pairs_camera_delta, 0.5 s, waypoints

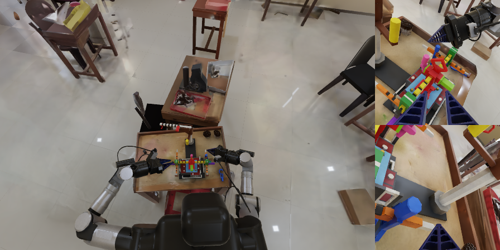R 148 185 1278, -85 -13 51, 1 -97 -24, 0. L -106 228 1088, 85 -15 51, 51 49 -70, 22. Camera 1338, -2 -50 -87

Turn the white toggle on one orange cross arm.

R: position x=-10 y=-1 z=+6 rotation rx=+0.2 ry=+0.0 rz=-0.3 | L: position x=+0 y=+0 z=+0 rotation rx=-0.1 ry=+0.0 rz=+0.0 grip=+1
